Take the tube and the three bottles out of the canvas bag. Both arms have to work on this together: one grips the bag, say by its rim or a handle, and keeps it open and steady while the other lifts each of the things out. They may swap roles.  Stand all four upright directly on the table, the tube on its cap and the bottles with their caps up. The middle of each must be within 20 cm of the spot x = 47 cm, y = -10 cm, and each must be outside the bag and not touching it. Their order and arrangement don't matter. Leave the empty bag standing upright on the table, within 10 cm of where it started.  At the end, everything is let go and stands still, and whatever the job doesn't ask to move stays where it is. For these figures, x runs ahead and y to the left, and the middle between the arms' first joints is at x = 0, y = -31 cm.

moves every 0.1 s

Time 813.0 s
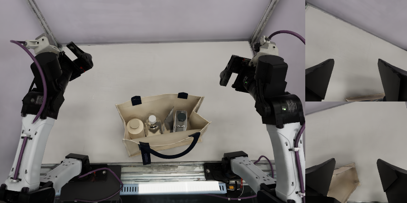C560 R569654363496546589597524492088 L432649379498527596589457514088

R497501500499497498460 L505501497500502501468
R494503500498494497460 L511502494500504502468
R489505500495488494466 L520504489499508504477
R485507500493483492491 L527507484499511506500
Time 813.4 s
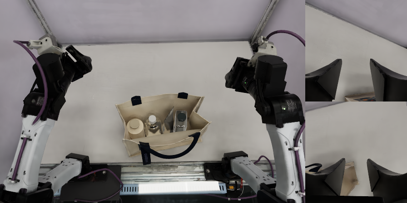C560 R568656363493548587598521496045 L437649377504528596590458509056

R481508500492479490495 L532509480499513509500
R478504499493476489500 L535512478499514511500
R478500497495475490500 L536512478498514512500
R478498496496474490500 L535513479498513512500
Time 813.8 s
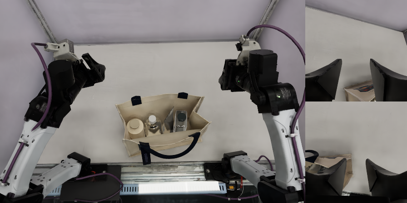C560 R563660364482559579598512514042 L451652370519529594593464492056

R478499495497474491500 L533513479498513512500
R477499494497473491500 L533513479499513512500
R477498493497472492500 L533513480499513513500
R477498494497472492500 L533513480499513513500
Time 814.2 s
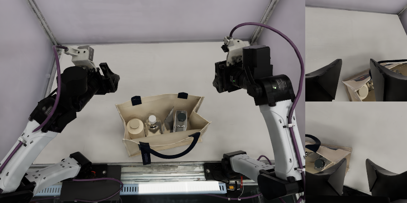C560 R558663363471565571594505534042 L462654364531532589593471478056

R477498494498472493500 L534514481499513513500
R477499492498471494500 L533512481500512512500
R477498491498471495500 L534509481501513512500
R476497491499471496500 L534505481501513511500
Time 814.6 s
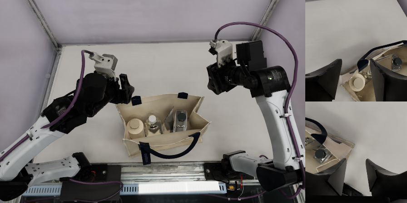C560 R552664362460570559583501555042 L476660357542540582591481463056

R475497490499470497500 L534502481502513510500
R475497489499470498500 L535500482502513509500
R475496489499470499500 L535500481502514509500
R474495489500470500500 L536500481502514509500
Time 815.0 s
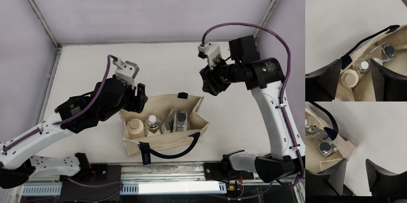C560 R546666360448574543564500577042 L490663350552546572584489447056

R473495488500470501500 L536500480502515509500
R475495487500471502500 L535500481502515509500
R480494488500477503500 L525498486502511506500
R482493489500480504500 L522497488502510505500
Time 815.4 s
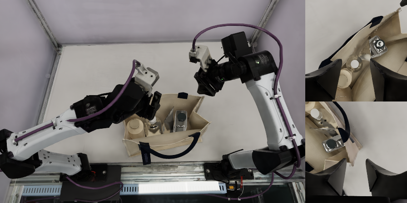C560 R541666358441574531546500589042 L500666345556551565577496437056

R483493489501482504500 L519497488501509504500
R483492489501482504500 L520496488501509504500
R484493490500484504500 L519496488501509503500
R488492492500488504500 L513496491501507502500
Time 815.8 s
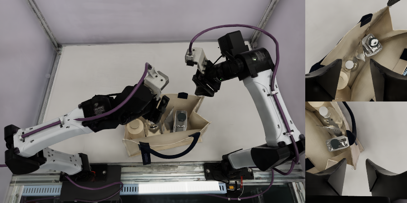C560 R537666356436574522532500595042 L506667342559554560572499431056

R489493492500490504500 L511495492501506502500
R489492492500490504500 L510494494501506501500
R489492492500490504500 L511494493501506501500
R489492492499490504500 L511496493501506501500
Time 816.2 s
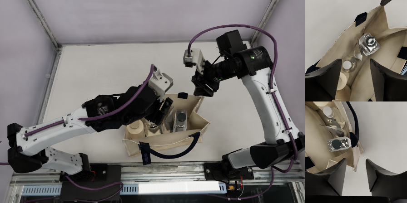C560 R536666356434573518526500597042 L508668340560555558569500428056

R489493492499491504500 L512495493501506501500
R489493492499491504500 L512494493501506501500
R490493492499492504500 L509493494501504501500
R492492493499494504500 L506493495501503500500
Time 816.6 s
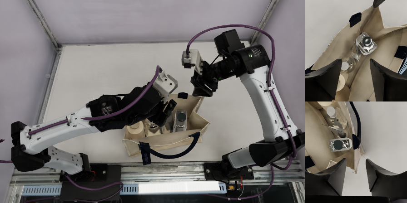C560 R535666355433573514521500598042 L511668339561557556567501426056

R493493493499495503500 L503493497
R494493493499496503500 L502493498
R494493494499497503500 L502493499
R495494495499497503500 L502493499
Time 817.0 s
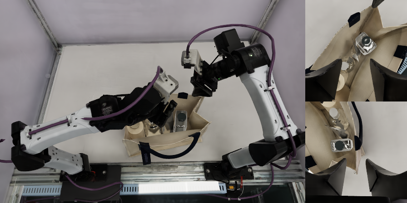C560 R534665354432572513519500598042 L511668339561557555567501426056

R497496496 L502494499
R498499498 L502496499
L502499499
hold
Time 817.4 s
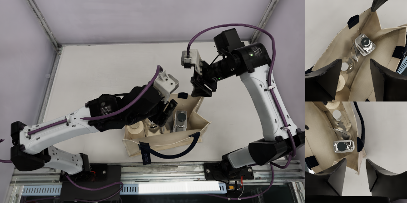C560 R533664353430571510517502599042 L511666339562556555566501425056

hold
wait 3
R500507502 L501507502
R500513502 L503514504
R500522504 L505524506
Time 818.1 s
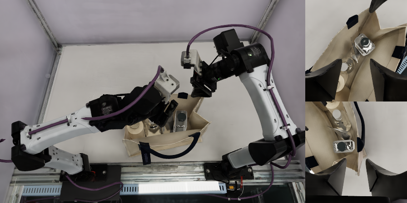C560 R533667354431571509517503599042 L512668338562556555565501424056

R500525504 L507530509500499500500
R499521505503501501500 L507530509
R499514505505501501500 L507520510
R499510506505501501500 L506516511501498497500
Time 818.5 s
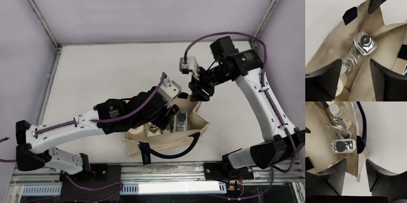C560 R533674354431572508517505599042 L513675339562557554565502424056

R499509505504500501500 L506515510501497498500
R500510505503501501500 L505515509
R500510503 L504515509
R501509503 L502516509
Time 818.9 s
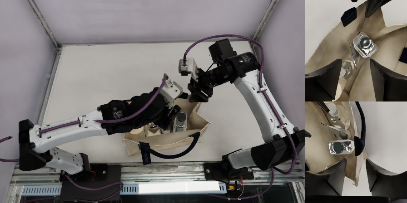C560 R532677355431572508516504599042 L515678340562557554565501424056

R501508503503501501500 L501516509
R501508502 L501516509
R501506502 L500513509
R501503502 L500510508
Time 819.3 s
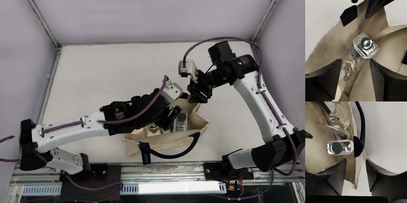C560 R532679355431572509516504599042 L515680341562556555566501425056

R501501501 L499508507
L499507506
R502501500 L499508506
R502502500 L498508505
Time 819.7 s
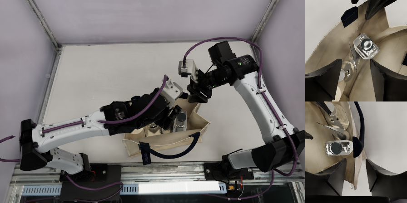C560 R532679355431571510516503599042 L515681342562556555566501425056

L498508505
L499505503
L500501502
hold
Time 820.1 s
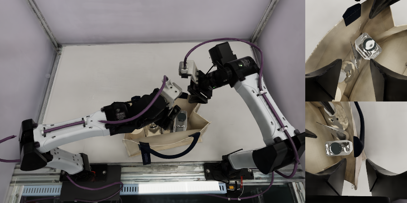C560 R532679355430571511516501599042 L515682342561556556567501425056

hold
hold
hold
R500500500500500500460
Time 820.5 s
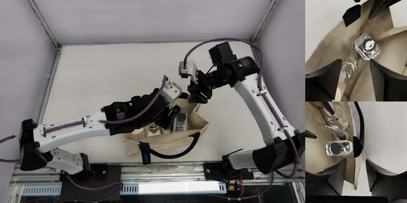C560 R532679355430571511516501599042 L515682343561556556567501425056

R500500500500500500460
R500500500500500500472
hold
hold
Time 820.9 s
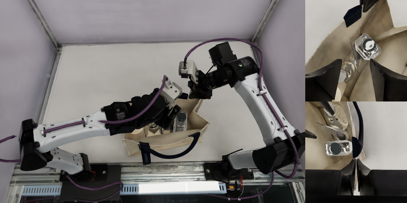C560 R532679355430571511516501599004 L515682343561556556567501425056

hold
R499501505497500500496
R498502510495500500496
R497502514494500501496
R497502512494500501496
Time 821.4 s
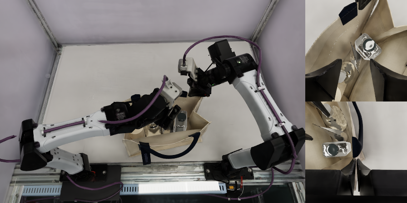C560 R532679358430571510517503599004 L515682343561556556567501425056

R498502508493499501496
R498501506493499501496
R498501507493499501496
R498502508493499501496
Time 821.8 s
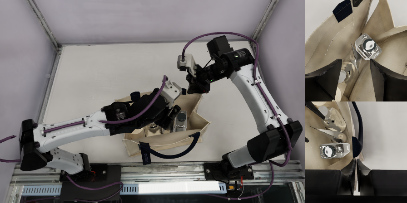C560 R531679361430571508517506598004 L515682343561556556567501426056

R498503507493499501496
R498502505493500501496
R498502502494500501496
R499502499495500501496
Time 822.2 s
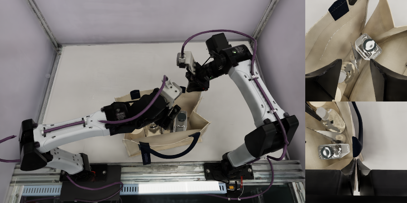C560 R531679363429571506517508598004 L515682343561556556567501426056

R499502499495499501496
R499502499495499500496
R499502499496500500496
R499502499496500500496
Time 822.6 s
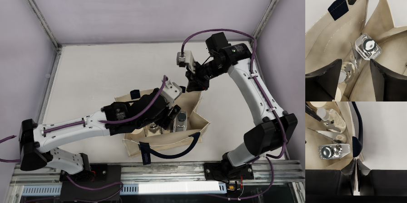C560 R531679363429571505517510598004 L515682343561556556567501426056

R499501497
R499501498
hold
hold
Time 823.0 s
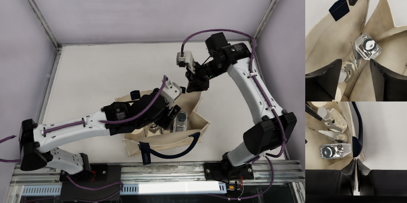C560 R531680363429571503517512598004 L515682343561556556567501426056

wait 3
L501506501
L502512503
L504520505
L506522506
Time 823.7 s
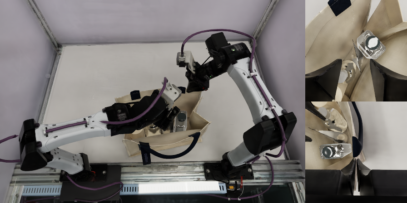C560 R531680363429571503517512598004 L514687343559558556567503426056

L509518506
L510511504501500496500
L511506503501501495500
L511504502501501495500
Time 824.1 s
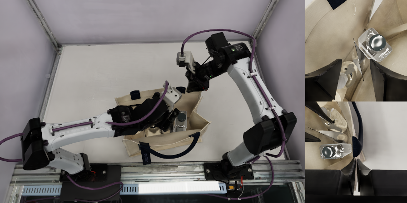C560 R531680363429571503517512598004 L514693345558558556568503427056

L510505502500501495500
L509506502500501496500
L508506502500501496500
L509506502500501496500
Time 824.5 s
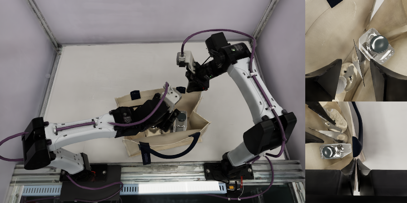C560 R531680363429571503517512598004 L515695346558558557568503427056

L509504501500501496500
L508501500500501497500
L507499499500501497500
L506497499500502497500
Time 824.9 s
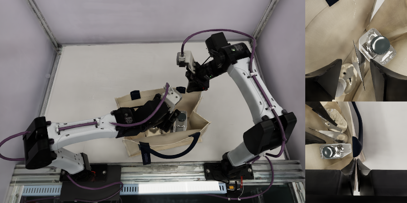C560 R531680363429571503517512598004 L515697346558558557568503427056

L506497499500502497500
L506497499500502497500
L506498499500501497500
L504499499
